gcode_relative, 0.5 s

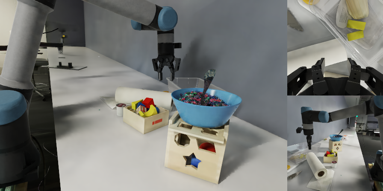R 621 115 158, 4 -12 -99, 53 -84 12, 48. Camera 126 -626 350, 43 85 -31, 90 -44 5

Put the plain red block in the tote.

G91 G1 X-97.4 Y-53.3 Z-25.6 A-0.3 B-1.9 C-13.5 S47.9
